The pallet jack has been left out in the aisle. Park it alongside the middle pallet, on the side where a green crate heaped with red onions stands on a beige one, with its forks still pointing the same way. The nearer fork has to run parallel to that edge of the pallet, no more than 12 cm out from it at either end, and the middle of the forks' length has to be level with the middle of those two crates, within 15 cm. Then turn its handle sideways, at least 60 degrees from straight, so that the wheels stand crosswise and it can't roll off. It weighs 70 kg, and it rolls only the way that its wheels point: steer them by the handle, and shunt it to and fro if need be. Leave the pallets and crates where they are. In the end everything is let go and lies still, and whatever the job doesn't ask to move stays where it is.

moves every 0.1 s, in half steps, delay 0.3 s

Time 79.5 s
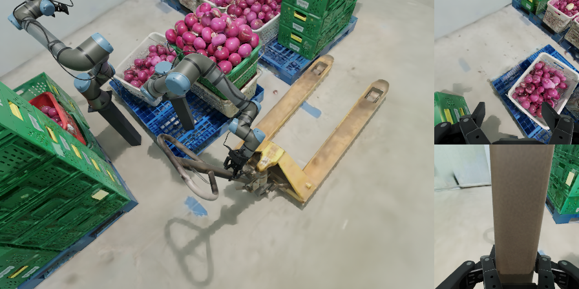C563 R468846370437557447439505579053 L221742615495587550599500511087

R467512516504514494490
R467512514504514494490
R473510512504510496490
R474512508504508494490
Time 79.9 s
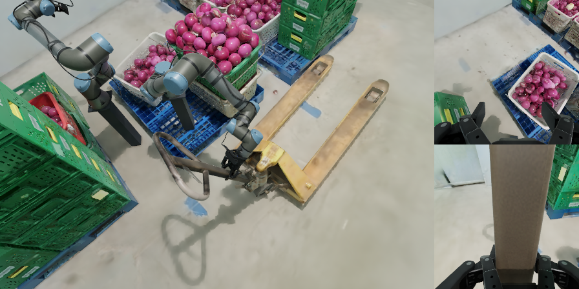C563 R465847372436560452443505582053 L221742615495587550599500511087

R472514506506506494490
R466518506505508492490
R468518506506508494490
R468518506505508492490
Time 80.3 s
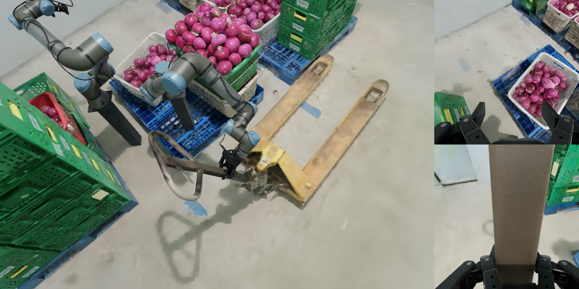C563 R460850374435563458449506586053 L221742615495587550599500511087

R474514506506506494490
R474516506506506494490
R474516504504506494490
R468522504505506492490
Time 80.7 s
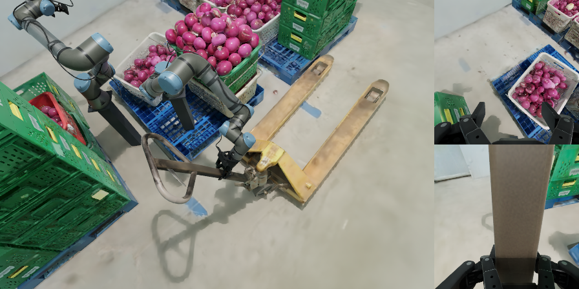C563 R454853375437568463454506588053 L221742615495587550599500511087

R468522504505506492490
R470520504505506492490
R474516504504504494490
R474518504503504492490
